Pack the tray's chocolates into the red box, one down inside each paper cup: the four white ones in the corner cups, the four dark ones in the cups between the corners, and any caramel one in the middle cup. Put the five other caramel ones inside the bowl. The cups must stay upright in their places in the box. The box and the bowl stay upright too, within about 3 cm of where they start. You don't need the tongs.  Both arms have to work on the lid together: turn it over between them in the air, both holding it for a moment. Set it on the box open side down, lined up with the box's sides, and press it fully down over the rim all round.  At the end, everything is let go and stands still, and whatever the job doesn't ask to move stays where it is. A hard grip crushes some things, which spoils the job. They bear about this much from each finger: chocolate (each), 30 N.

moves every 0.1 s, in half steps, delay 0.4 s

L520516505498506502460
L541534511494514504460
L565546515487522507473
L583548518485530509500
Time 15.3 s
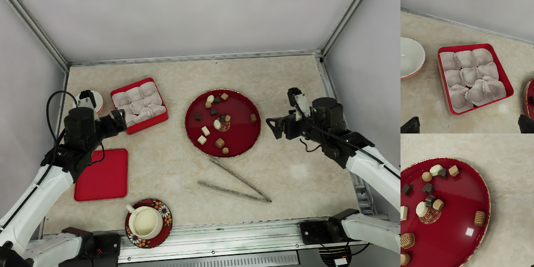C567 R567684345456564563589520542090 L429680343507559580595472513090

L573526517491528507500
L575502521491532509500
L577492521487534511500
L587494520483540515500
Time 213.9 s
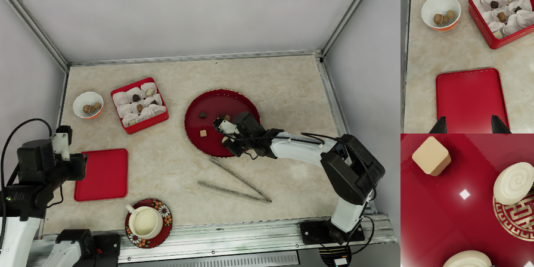C567 R526725340455583533556497583035 L411679308499579562600501500039

R478496498503494512514
R478498496503494512508
R480496497503494512505
R478494496503494512500
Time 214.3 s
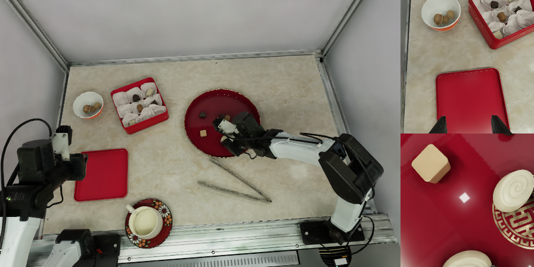C567 R525725341453581534556497583035 L411679308499579562600501500039

R478490498503494512500
R482490501503496510500
R486490501503498508500
R490492503
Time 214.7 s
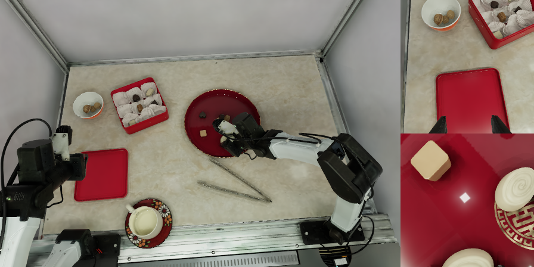C567 R525726341452581534556498583044 L411679308499579562600501500039

R494494504
R498496502
hold
hold
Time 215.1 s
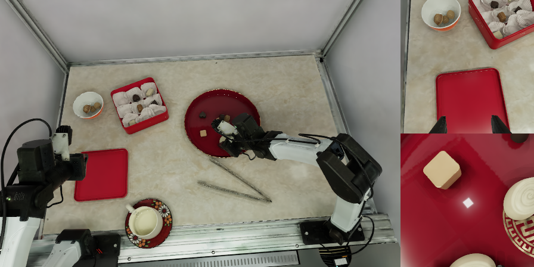C567 R523726340448579534554499584044 L411679308499579562600501500039

hold
R502484500 L515514517498504498505
R502468500 L528530532498508498505
R502440500 L545540551498510498500
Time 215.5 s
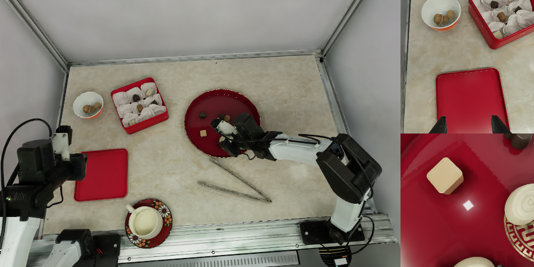C567 R523725340448578534554499584044 L411679308499579562600501500039

R502412502 L558540566498510498500
R498396506 L554524566502506496500
R501376510506502504500 L548510563504500496500
R515378509504504504500 L546494561506494496500
R526390504502506500500 L546488559506494496500
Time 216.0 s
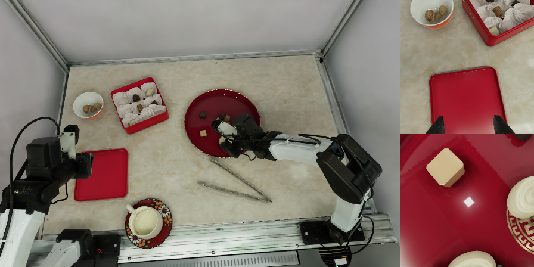C567 R524725339450581532554500584044 L416686311503582557600500494044

R550404507500512500500 L552482564506492496500
R571416511500516500500 L552476566508490497500
R587428516500522500500 L550474564506490496500
R597438513500526500500 L554478562504490496500
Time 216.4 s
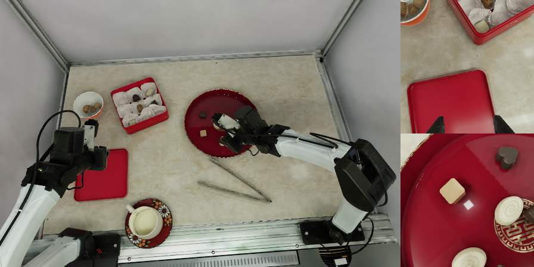C567 R523711340448579534554499584044 L424693317505586550600499491044

R602454501498526498500 L556482558502490496500
R603468495496526496500 L558484554502490496500
R607472495496530496500 L563486550500492498500
R609472495498532498500 L565486547500490498500
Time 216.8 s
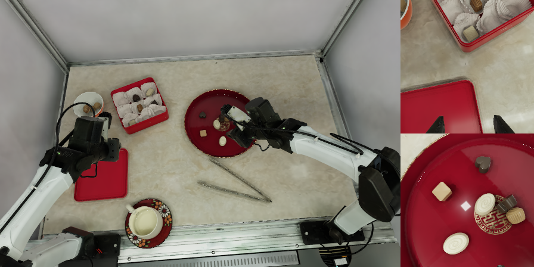C567 R532700342449577539560499580044 L431694324505588548600498493044

R607474491498532498500 L563486542498490500500
R607472489500534498500 L564490534496490500500
R607472487500536496500 L562494530496490500500
R605476485498536496500 L560494526494490502500
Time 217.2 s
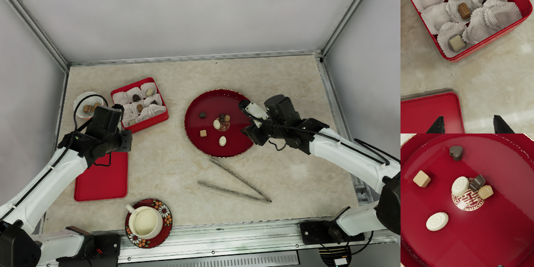C567 R545696342454578543568500573044 L440696331506589545600497494044

R606476479498536496500 L560496524494492502500
R608478475498536496500 L562494524494492502500
R604482469496536496500 L559494520496492502500
R605480465496536496500 L559496516496492504500
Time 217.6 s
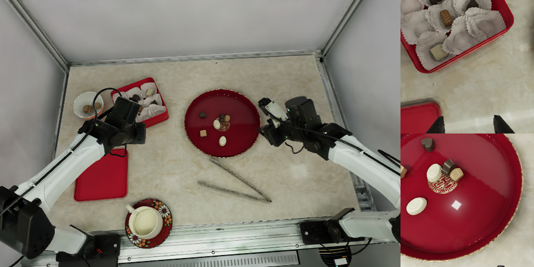C567 R559692340460577549578500563044 L450697336505591541600496496044

R603482461496538496500 L559496512496494504500
R599486457494536496500 L557494512496494504500
R600486451494538496500 L558496508496494504500
R598486447494538496500 L558496506496494504500
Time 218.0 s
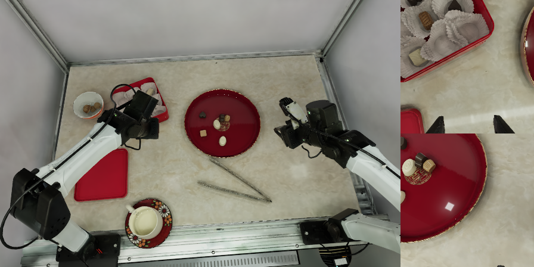C567 R573688338467576555586500551044 L460699340505593537600496497044

R596488446492538495500 L556496504496494504500
R592486440492536495500 L554496502496496506500
R591484436490534495500 L552496502496496506500
R585482436490532495500 L548496499496496506500
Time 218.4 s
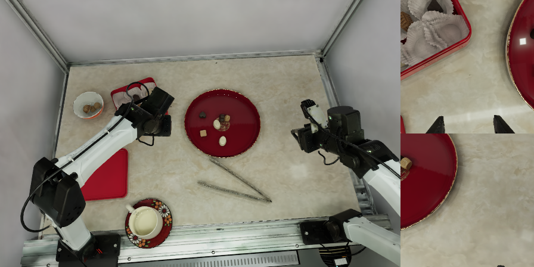C567 R585683332475576561593501537044 L469700342504594534600496498044

R562490450492524495500 L552498500496496506500
R538496469492516495500 L556500498496496506500
R519498483494508496500 L562504498496498506500
R517498491496508496500 L565508494496498506500
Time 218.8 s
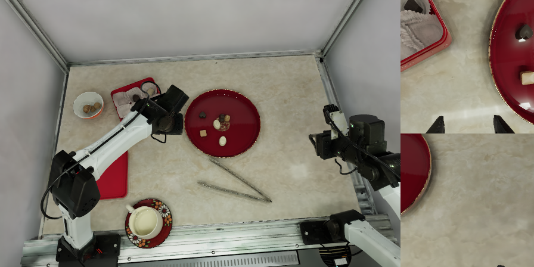C567 R597679325485576563597501522044 L478701343504595531600496497044

R515494493498508496500 L567518493495500508500
R514494495498508496500 L565522490495502508500
R512492497498506498500 L549516489498502506500
R508490499 L537516487498502506500
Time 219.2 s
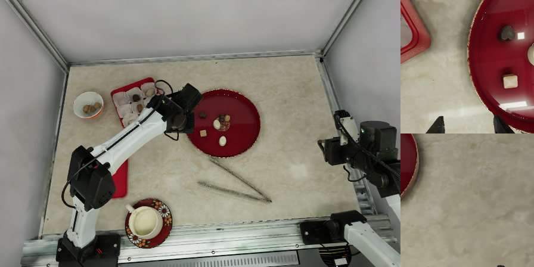C567 R600680322487578562598501519044 L488703344504596529600497497044

R506490502 L527512488
R504496500 L531508492502500502500
L531508492504502502500
L527508490
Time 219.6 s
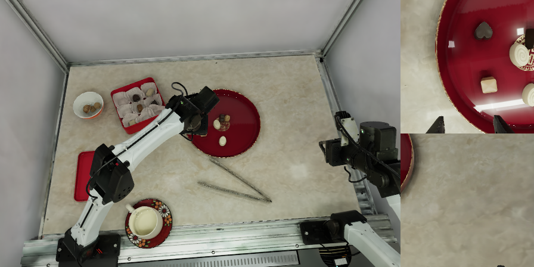C567 R601679321490579561599500517044 L497708343503597526600498494044

L526502494
L526500500506502500500
L526498502
L526500500
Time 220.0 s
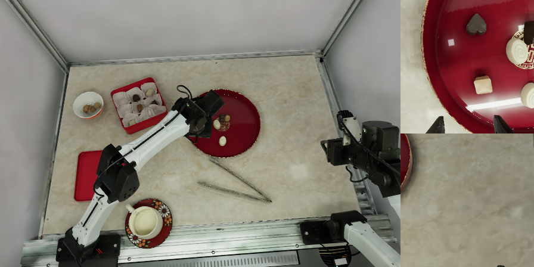C567 R602679321490579561599500516044 L500711342503597524600499493044

L524498500
L520494499
L516490499
L514488501
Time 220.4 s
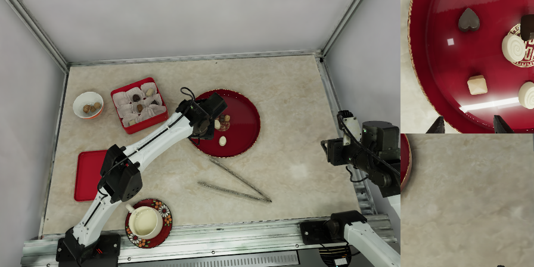C567 R602679321490579561599500515044 L502713342503597524600499492044

L512486503
L508490499
L502496498
hold
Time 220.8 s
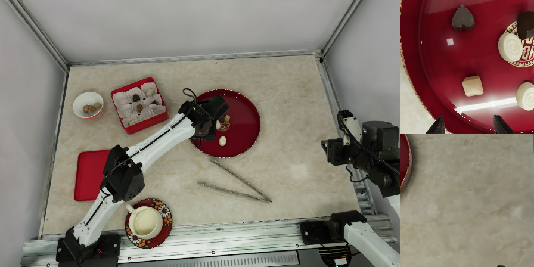C567 R602679321490579561599500515044 L503714342503597525600499491044

L496502500
L496502500
hold
hold
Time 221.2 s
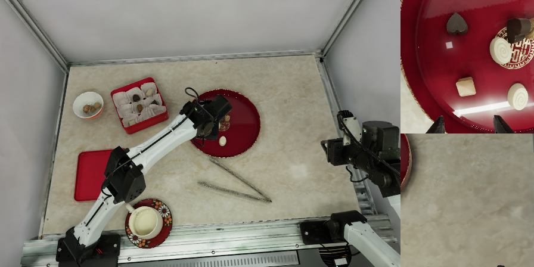C567 R602679321490579561599500515044 L505712342503596527600499492044

hold
hold
L502522506498490500500
L501540512498480500500
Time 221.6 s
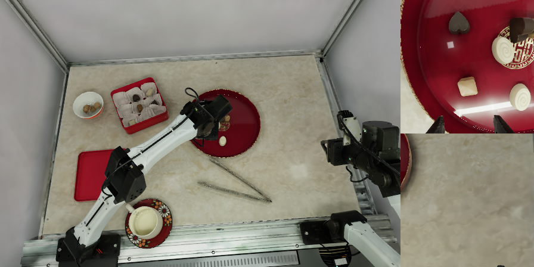C567 R602679321490579561599500515044 L505713342502596527600500492044

L503548514498476500500
L497550512498480502500
L497538512500488500500
L497524514502492498500
L501518516504496496500
L501522514
